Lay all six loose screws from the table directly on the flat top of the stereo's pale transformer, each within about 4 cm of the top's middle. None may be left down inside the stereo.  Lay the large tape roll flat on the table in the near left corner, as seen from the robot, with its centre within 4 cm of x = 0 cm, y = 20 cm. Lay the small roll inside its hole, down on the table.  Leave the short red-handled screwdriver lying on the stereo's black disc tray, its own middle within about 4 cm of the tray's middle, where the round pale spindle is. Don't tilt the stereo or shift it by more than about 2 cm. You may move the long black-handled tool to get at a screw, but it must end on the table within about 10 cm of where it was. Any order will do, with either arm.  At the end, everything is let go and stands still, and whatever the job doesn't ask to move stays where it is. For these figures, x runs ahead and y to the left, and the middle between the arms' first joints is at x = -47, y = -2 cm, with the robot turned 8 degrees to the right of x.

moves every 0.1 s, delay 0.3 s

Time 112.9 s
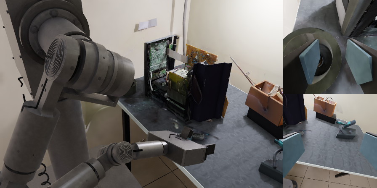C533 R547642392579538549559473424082e440617317 L486673543557575533550500414037e384637528

L483471498
L491485499e502501492
L499496500e500501488
Le499502487
Le499502487
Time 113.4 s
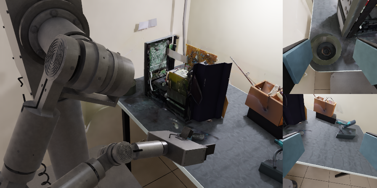C533 R547642392579538549559473424082e440617317 L476655542557575533550500413060e384637528

Le499502487
Le499502487
Le499502487
Le499502487
Le499502487
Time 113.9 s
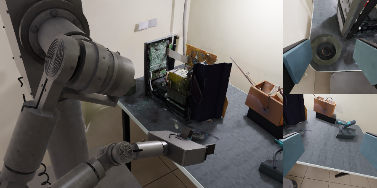C533 R547642392579538549559473424082e440617317 L476654542558575533550500413060e384637528

Le499502487
Le499502487
Le499502487
Le499502487
Le499502487
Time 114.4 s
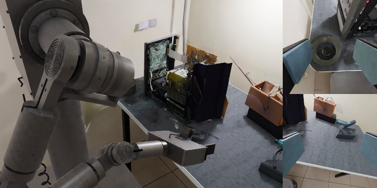C533 R547642392579538549559473424082e440617317 L476654542558575533550500413060e384637528

done
